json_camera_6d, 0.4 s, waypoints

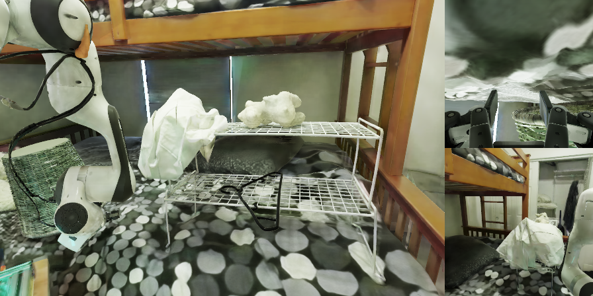R -425 252 899, -24 27 93, -94 17 -29, 50. Camera 538, -4 -96 -29
{"arm": {"position": [-0.425, 0.252, 0.899], "rotation": [0.237, 0.948, -0.211, -0.941, 0.171, -0.291], "gripper": 0.050}}

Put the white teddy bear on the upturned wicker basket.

{"arm": {"position": [-0.422, 0.137, 0.834], "rotation": [0.340, 0.842, -0.419, -0.932, 0.242, -0.269], "gripper": 0.050}}
